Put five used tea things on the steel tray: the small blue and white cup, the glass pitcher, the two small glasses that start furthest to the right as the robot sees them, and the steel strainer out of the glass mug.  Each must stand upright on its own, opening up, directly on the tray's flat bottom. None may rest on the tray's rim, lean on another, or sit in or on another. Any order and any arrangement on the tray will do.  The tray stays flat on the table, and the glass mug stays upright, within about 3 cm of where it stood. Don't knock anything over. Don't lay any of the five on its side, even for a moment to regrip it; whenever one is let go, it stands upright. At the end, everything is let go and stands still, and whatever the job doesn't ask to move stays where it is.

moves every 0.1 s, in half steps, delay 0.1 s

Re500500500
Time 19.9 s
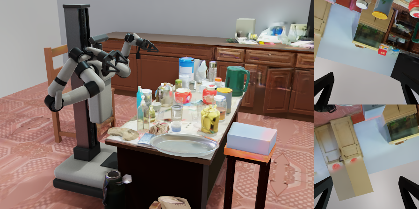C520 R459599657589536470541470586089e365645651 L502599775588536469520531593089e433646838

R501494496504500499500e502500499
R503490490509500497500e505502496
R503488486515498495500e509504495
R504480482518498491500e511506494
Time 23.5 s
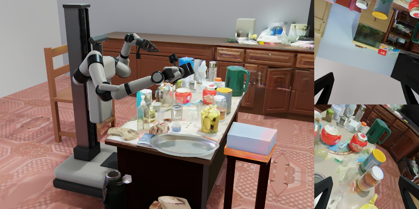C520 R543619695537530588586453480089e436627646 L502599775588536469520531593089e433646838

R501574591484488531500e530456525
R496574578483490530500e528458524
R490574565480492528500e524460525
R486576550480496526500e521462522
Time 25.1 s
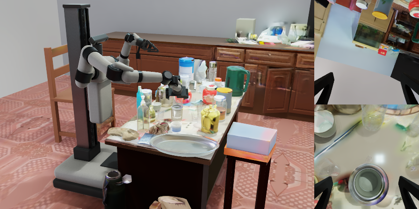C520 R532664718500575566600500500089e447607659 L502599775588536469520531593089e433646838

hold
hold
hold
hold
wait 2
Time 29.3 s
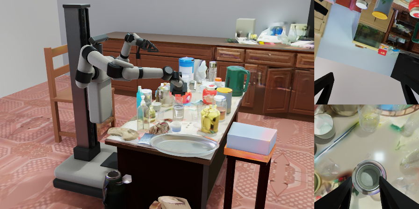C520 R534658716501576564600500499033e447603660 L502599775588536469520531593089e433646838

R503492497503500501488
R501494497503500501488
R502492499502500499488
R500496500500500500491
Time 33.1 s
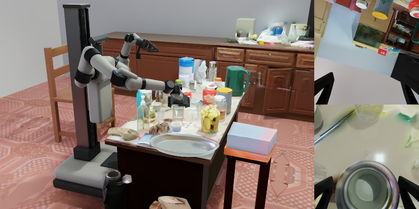C520 R535679721500575566600500500085e451615663 L502599775588536469520531593089e433646838

R503502497501502502488
R501502497501502502488
R501500497499502503488
R501500497499500503494
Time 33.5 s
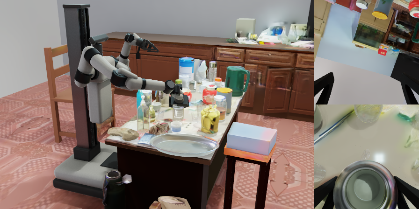C520 R536679721501575566600500499073e452615663 L502599775588536469520531593089e433646838

R501500497500500500494
R497500499500500500494
R499500498500500500504
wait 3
R500488500
R500476500
R499464503
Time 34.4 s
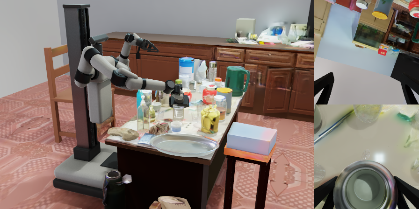C520 R536679721500575566600500500073e452615664 L502599775588536469520531593089e433646838

R498460501
R501474497
R503486497
R502492499
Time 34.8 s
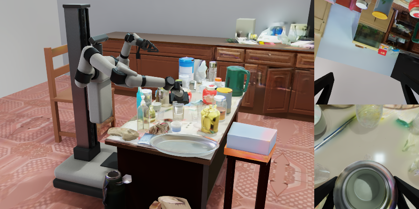C520 R535674721500576565600500500073e451612663 L502599775588536469520531593089e433646838

R502492499
R502494499
R502494499
R502494499
R502494499
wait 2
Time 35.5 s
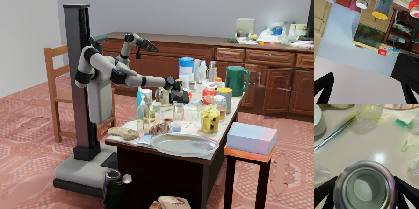C520 R536673721500575566600500500073e451612663 L502599775588536469520531593089e433646838

hold
hold
R500488500
R500476500
R500458500
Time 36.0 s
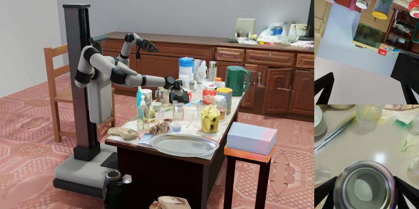C520 R536672721500575566600500500073e451611663 L502599775588536469520531593089e433646838

R500448500
R501442497
R503440497500502500500
R510444480500508500500
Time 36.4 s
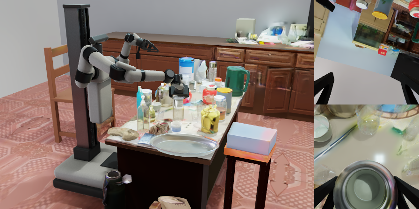C520 R536660721500575566600501499073e449605662 L502599775588536469520531593089e433646838

R514448463499512498500
R525456427497522499500
R535458404498530501500
R546464379500542500500
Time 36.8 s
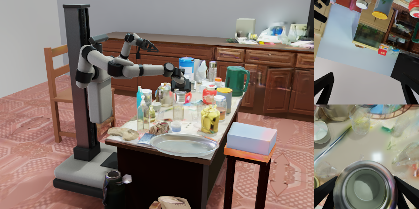C520 R539652712507575565599500489073e447601661 L502599775588536469520531593089e433646838

R550472367500550500500
R553482364499558498500
R554484368499560498500
R552490375497558499500
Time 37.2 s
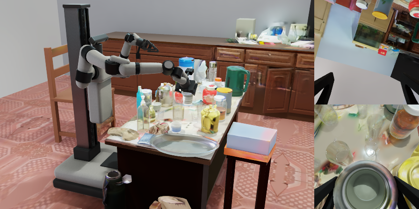C520 R549646687529575559589501455073e445598659 L502599775588536469520531593089e433646838

R552496379497558499500
R548510385499558498500
R545518394500556500500
R531538385499558503500
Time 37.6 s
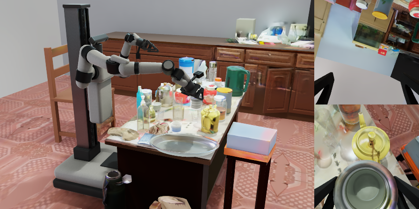C520 R560644657554575539558501419073e448598662 L502599775588536469520531593089e433646838

R521554382499558503500
R506570387498552501500
R493584394499550503500
R482592404499544504500
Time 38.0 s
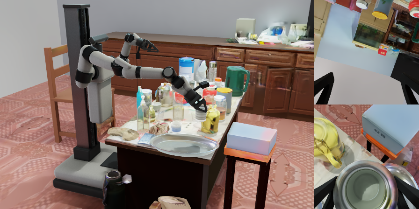C520 R562654632566574515522500402073e453603665 L502599775588536469520531593089e433646838

R474596410499538504500
R475586430499526504500
R479574448497518503500
R488550472496510501500
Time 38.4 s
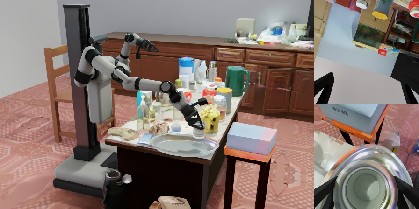C520 R558668618566575503503502400073e454612662 L502599775588536469520531593089e433646838

R494534483496506501500
R501514491
R502508499
R503504503
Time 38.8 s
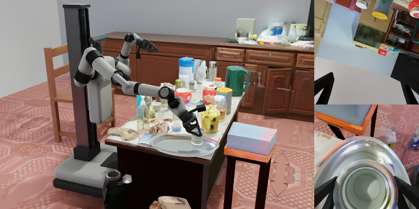C520 R556673614566575500498501400073e453617661 L502599775588536469520531593089e433646838

hold
hold
R501502504
hold
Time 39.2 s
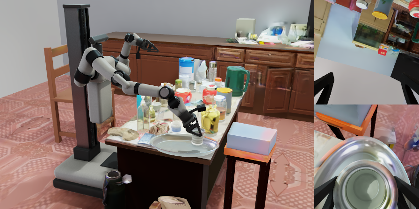C520 R557673614566575499499501400073e453617661 L502599775588536469520531593089e433646838

hold
R498502494
R499504496
hold
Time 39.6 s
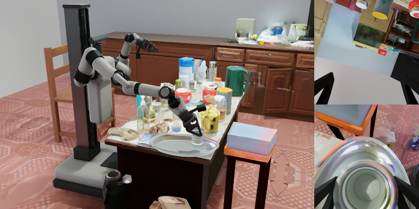C520 R557673614565576499498500400073e453617661 L502599775588536469520531593089e433646838

R502502506
R502498506
hold
R500498494
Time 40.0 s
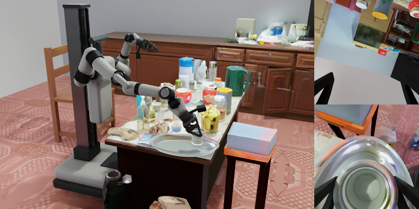C520 R557674615565576500499500400073e453617661 L502599775588536469520531593089e433646838

R498500494
hold
hold
R499498496
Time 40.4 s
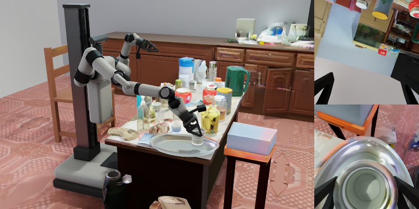C520 R557674615565576500499500400073e453617661 L502599775588536469520531593089e433646838

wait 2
R501508496
R504516492
R506532500
R511546517
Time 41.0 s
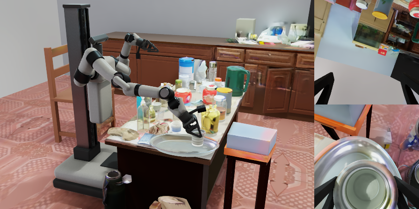C520 R556674611566575496497498400073e454620661 L502599775588536469520531593089e433646838

R509542520
R508530516
R511514513
R512506510
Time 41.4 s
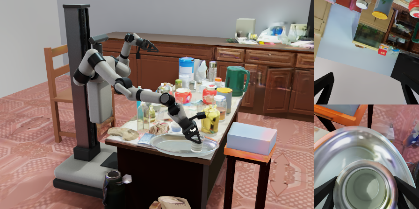C520 R556683612565576497497499400073e456627665 L502599775588536469520531593089e433646838

R510502511503496497518
R509500512503496497518e500504500
R507498508502498499512
R505500507
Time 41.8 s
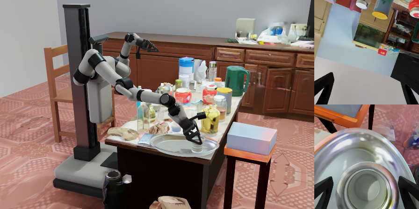C520 R557683612566575498497499400088e457627666 L502599775588536469520531593089e433646838

R505500509
R505498509e495500493
R503500503e495500491
hold
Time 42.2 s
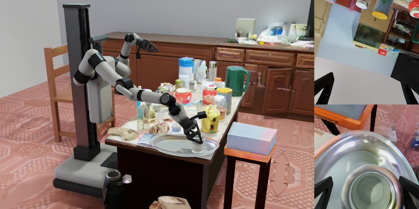C520 R558682615566575500499501400088e457628666 L502599775588536469520531593089e433646838

R498502494
hold
hold
hold
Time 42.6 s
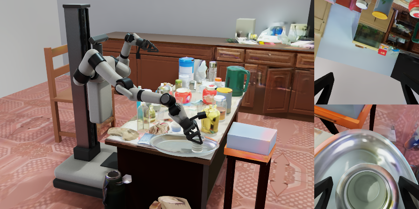C520 R558682613566575498498500400088e457628666 L502599775588536469520531593089e433646838

hold
R501494502
R501490502
R502484499
R502482499
R500480500
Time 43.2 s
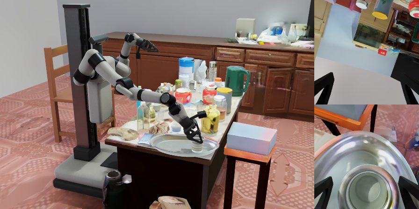C520 R558681613566575499498500400088e457626666 L502599775588536469520531593089e433646838

R500480500
R501458508498496501500
R499440515501492502500e499406496
R506412530496484501500
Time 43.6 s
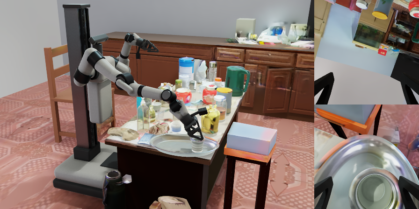C520 R558677617565576502501502400088e458619667 L502599775588536469520531593089e433646838

R517402551496476501500
R519424599498462505494
R520438625497450510494
R521452646498442511488
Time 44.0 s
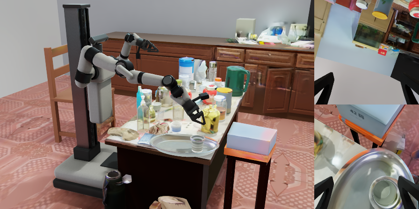C520 R560661629561578513521500402085e458603671 L502599775588536469520531593089e433646838

R522458643495440508488
R509478637493440509489
R502492635493440511495
R497508637493440509500
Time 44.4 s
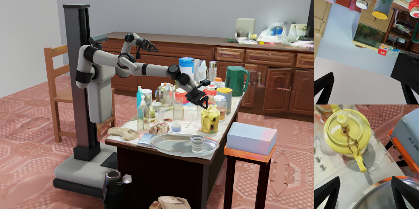C520 R563653657545582534560500420068e460596680 L502599775588536469520531593089e433646838

R497516639490440508500
R495532644490442508500
R495546644491444505500
R496562635493454505500
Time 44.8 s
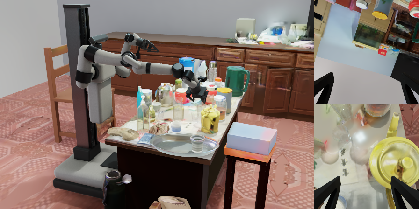C520 R563657684525587543587499451068e463597688 L502599775588536469520531593089e433646838

R497572627493462505500
R498566605495476504500
R498558588499488503500e508538523
R501540555
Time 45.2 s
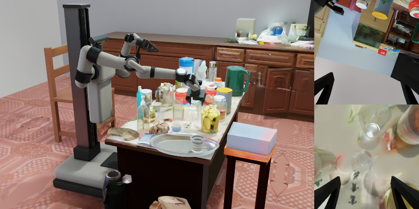C520 R562670707512589544596501472068e466604694 L502599775588536469520531593089e433646838

R505524537
R503512514
R503504503
hold
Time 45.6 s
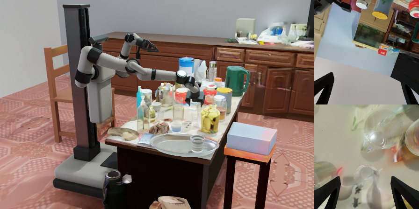C520 R562674714512589544596501473068e467608696 L502599775588536469520531593089e433646838

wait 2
R503512501
R501524504
R501548504499500498500
R503560503
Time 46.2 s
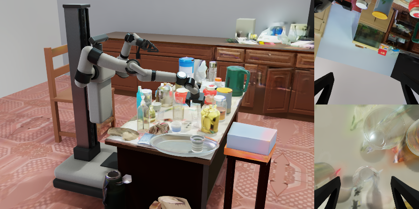C520 R562678714512589544596500473068e467610696 L502599775588536469520531593089e433646838

R501560502
R499554498
R499538496
R499526496
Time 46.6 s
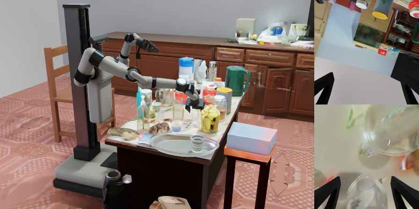C520 R563688717512589544597499475068e467620694 L502599775588536469520531593089e433646838

R502512493499502498494
R502504495499502498494
R500502494498502501488
R499502492498502501488
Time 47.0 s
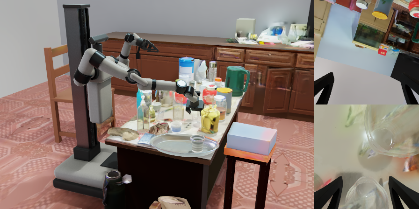C520 R563690717513589544597499474059e467622694 L502599775588536469520531593089e433646838

R500502494500500500488
R500502494500500500488
R500502494500500500488
R499502496500502500488
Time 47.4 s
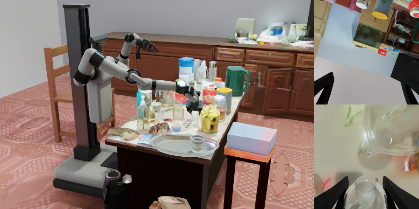C520 R563690716513589544596499474046e467622693 L502599775588536469520531593089e433646838

R499502496500502500494
R499502496498500501494e499506498
R499500498500500500494
R498500501501500502504
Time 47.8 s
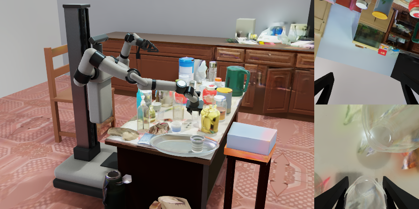C520 R563690716514589544596498473046e467622693 L502599775588536469520531593089e433646838

hold
hold
R499500504
R499500504
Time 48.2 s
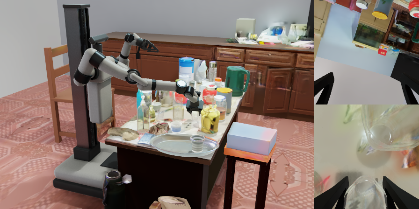C520 R563690715514589543596498473046e467622693 L502599775588536469520531593089e433646838

hold
hold
hold
R500492500
R500482500
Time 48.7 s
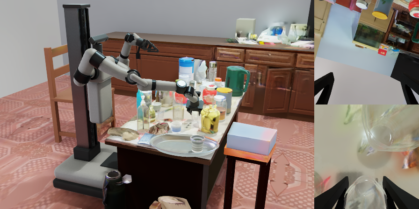C520 R563690716513589544596499473046e467622693 L502599775588536469520531593089e433646838

R500472500
R505466496
R506476494
R504490494
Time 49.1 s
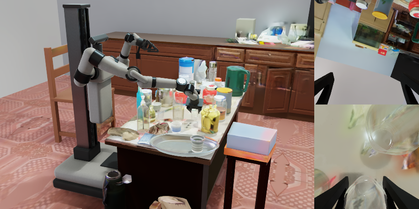C520 R562686716512589544596500473046e467618694 L502599775588536469520531593089e433646838

R504498494
R505496496
R505496496
R508494497
